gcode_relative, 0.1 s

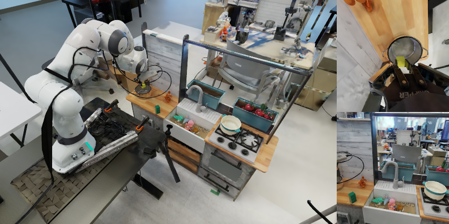R 660 200 255, 15 15 -98, -94 32 -9, 29. Camera -171 -677 1152, 56 42 -71, 60 -80 0

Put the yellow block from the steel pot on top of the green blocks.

G91 G1 X-0.3 Y0.2 Z0.0 A0.1 B0.2 C0.0 S0.0
